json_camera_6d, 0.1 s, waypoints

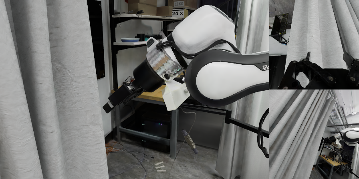R -56 46 584, -67 58 46, -44 18 -88, 88. Camera 734, 0 -96 -28
{"arm": {"position": [-0.056, 0.046, 0.584], "rotation": [0.595, 0.792, -0.137, -0.441, 0.179, -0.880], "gripper": 0.088}}

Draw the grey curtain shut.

{"arm": {"position": [-0.080, -0.051, 0.610], "rotation": [0.290, 0.948, 0.129, -0.426, 0.249, -0.870], "gripper": 0.088}}
